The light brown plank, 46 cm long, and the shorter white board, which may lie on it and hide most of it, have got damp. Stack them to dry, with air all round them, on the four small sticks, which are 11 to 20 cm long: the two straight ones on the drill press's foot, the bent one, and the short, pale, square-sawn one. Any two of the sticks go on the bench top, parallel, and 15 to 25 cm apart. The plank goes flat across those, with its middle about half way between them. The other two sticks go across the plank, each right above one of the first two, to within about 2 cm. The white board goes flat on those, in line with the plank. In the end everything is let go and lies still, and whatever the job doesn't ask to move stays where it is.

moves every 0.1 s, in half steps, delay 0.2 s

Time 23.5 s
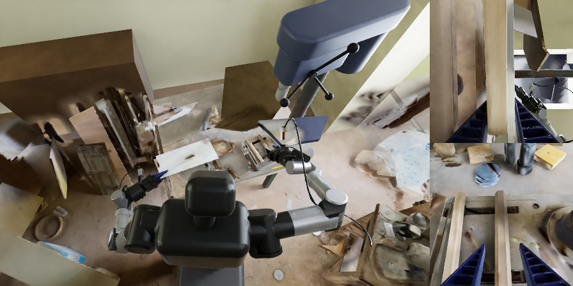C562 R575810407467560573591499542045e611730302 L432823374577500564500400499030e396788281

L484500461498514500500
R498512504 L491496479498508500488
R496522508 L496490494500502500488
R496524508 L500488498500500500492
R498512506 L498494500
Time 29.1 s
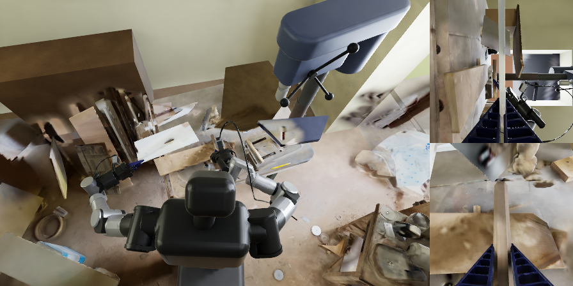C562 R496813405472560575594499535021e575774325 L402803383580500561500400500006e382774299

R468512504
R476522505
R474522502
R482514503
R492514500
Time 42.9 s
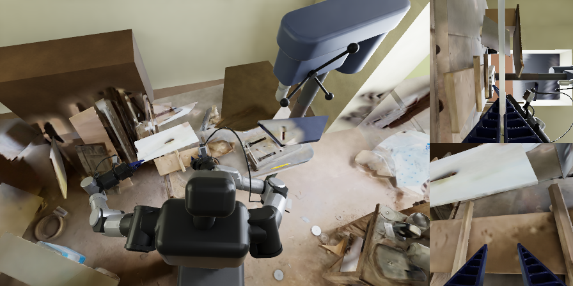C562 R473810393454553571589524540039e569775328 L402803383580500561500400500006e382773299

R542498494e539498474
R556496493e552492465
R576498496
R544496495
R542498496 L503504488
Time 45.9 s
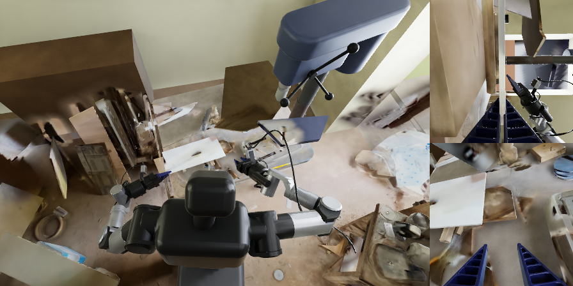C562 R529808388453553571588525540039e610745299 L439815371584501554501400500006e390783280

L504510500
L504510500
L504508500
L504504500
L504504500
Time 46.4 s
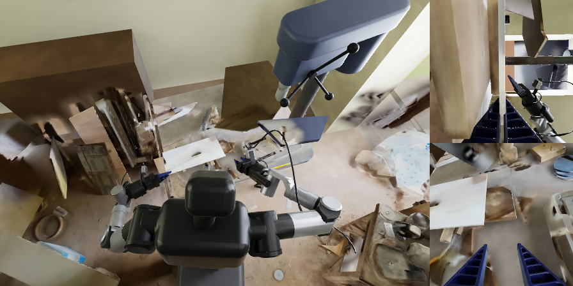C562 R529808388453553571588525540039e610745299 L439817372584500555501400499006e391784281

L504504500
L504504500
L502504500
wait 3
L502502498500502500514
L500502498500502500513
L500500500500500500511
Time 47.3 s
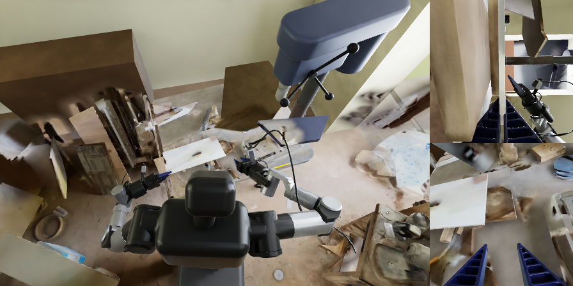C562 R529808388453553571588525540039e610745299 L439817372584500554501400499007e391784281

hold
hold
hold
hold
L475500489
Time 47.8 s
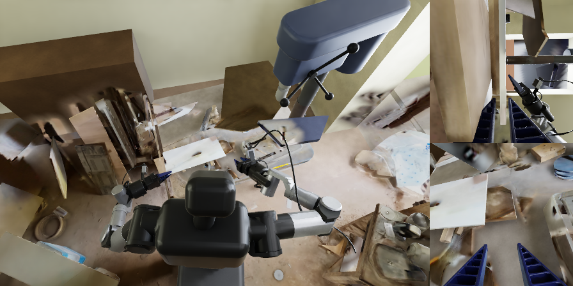C562 R529808388453553571588525540039e610745299 L439818372584500554501400499018e391784281

L455500479
L441496477498500500532
L447490481498500500532
L455490487500498500520
L465494488
L461480492
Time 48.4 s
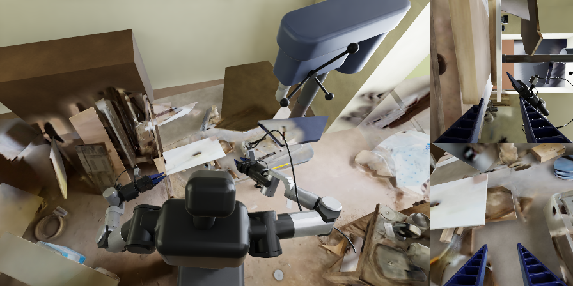C562 R529808388453553571588525540039e610745299 L428816367584500554500400500049e387781281

L456462495
L472472498
L492492498
hold
hold
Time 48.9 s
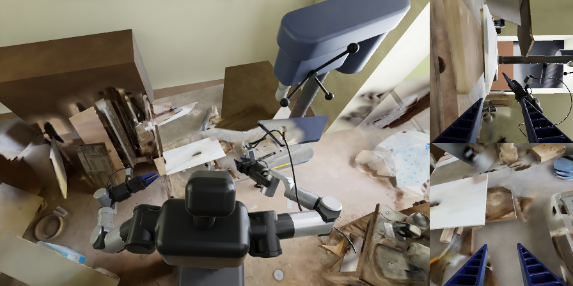C562 R529808388453553571588525540039e610745299 L421811365584500555500400499049e384778280

hold
hold
hold
hold
hold
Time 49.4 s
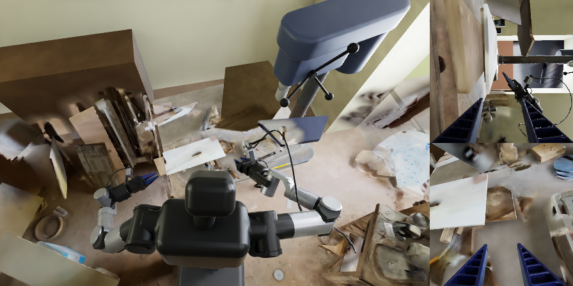C562 R529808388453553571588525540039e610745299 L421811365584500554500400500049e384778280

hold
hold
hold
hold
hold
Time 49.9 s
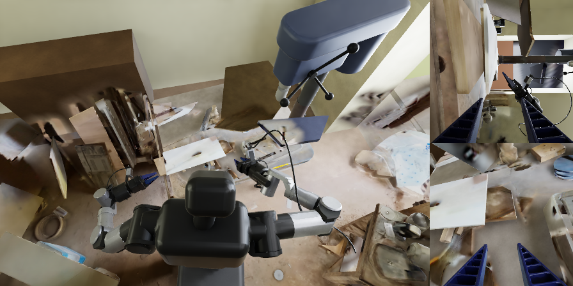C562 R529808388453553571588525540039e610745299 L421811365584500554500400500049e384778280

hold
hold
hold
hold
hold
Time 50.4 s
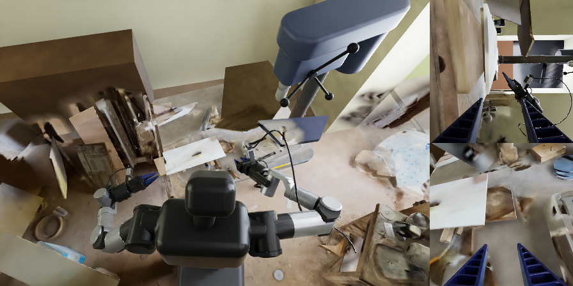C562 R529808388453553571588525540039e610745299 L421811365584500554500400500049e384778280

done
